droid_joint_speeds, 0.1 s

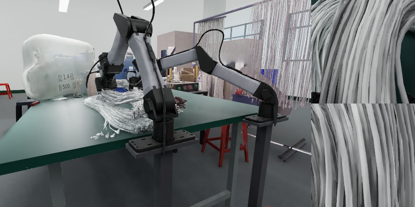R joints 39 155 139 -22 32 29, 585 106 94, 85 2 -52, -4 -99 -11, 73. L joints 5 121 79 11 7 -1, 584 292 102, 86 -6 -51, -2 -100 9, 56. Camera -438 527 229, 86 -47 -20, -48 -88 0

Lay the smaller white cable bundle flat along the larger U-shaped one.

[0.01, 0.01, 0.04, -0.05, 0.01, 0.02, 0.62, 0.00, -0.01, 0.01, -0.01, 0.00, 0.00, 0.82]
